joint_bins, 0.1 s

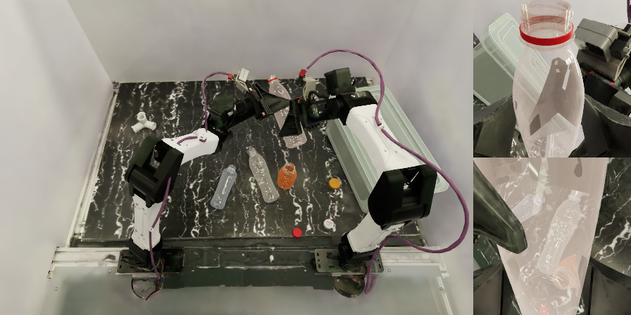R joints 10 94 86 -47 -45 -6, 347 -122 226, 28 76 -59, 61 -61 -51, 61. L joints -35 116 77 50 29 -66, 408 -107 274, 44 -88 17, -51 -9 85, 60. Camera -171 19 944, 50 2 -86, 0 -100 -2

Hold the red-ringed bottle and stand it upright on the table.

127 128 128 129 129 128 168 128 128 128 128 128 128 159
